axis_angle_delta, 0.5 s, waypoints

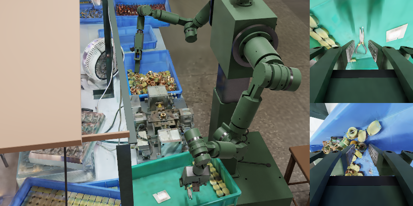R 423 -444 45, 15 45 -88, -21 -85 -48, 37. L 308 483 69, -4 -42 -91, 100 -8 0, 37. Camera 616 1510 1346, -12 -77 -62, -99 15 0

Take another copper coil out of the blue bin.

right position: -0.2 -0.2 0.2; rotation: -0.55 0.36 0.75 0.2; gripper: 1.9
left position: 0.7 -0.1 1.0; rotation: 0.31 -0.39 0.87 0.3; gripper: 3.8
